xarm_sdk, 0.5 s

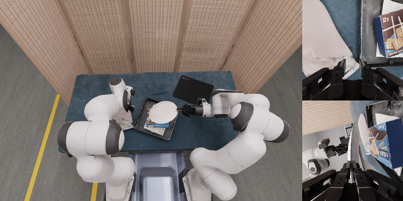R 422 -138 176, 5 99 -11, -26 -9 -96, 4. L 423 211 153, -5 -12 -99, -32 -94 12, 29. Camera -126 28 1239, 50 2 -86, 3 -100 -1
right.set_servo_cartesian([422.0, -137.9, 176.1, -96.5, 14.9, -4.5])
right.set_gripper_position(44)
left.set_servo_cartesian([423.4, 211.2, 153.0, 172.8, 0.4, -18.9])
left.set_gripper_position(292)

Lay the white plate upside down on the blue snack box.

right.set_servo_cartesian([432.1, -96.8, 124.7, -96.6, 0.0, -0.4])
right.set_gripper_position(185)
left.set_servo_cartesian([423.1, 211.2, 153.2, 172.9, 0.4, -18.9])
